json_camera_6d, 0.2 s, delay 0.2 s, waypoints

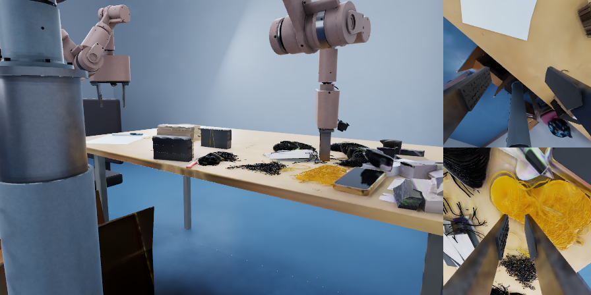R 291 21 850, 4 97 22, -25 22 -94, 22. L -429 -172 1183, 1 98 20, 99 -3 10, 82. Camera 216, 0 -98 -18
{"right": {"position": [0.291, 0.021, 0.850], "rotation": [0.968, 0.017, -0.250, -0.248, 0.223, -0.943], "gripper": 0.022}, "left": {"position": [-0.429, -0.172, 1.183], "rotation": [-0.104, -0.200, 0.974, 0.995, -0.029, 0.100], "gripper": 0.082}}

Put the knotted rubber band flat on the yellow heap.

{"right": {"position": [0.290, 0.019, 0.876], "rotation": [0.774, 0.122, -0.621, -0.633, 0.188, -0.751], "gripper": 0.028}, "left": {"position": [-0.430, -0.172, 1.183], "rotation": [-0.104, -0.201, 0.974, 0.995, -0.030, 0.100], "gripper": 0.082}}
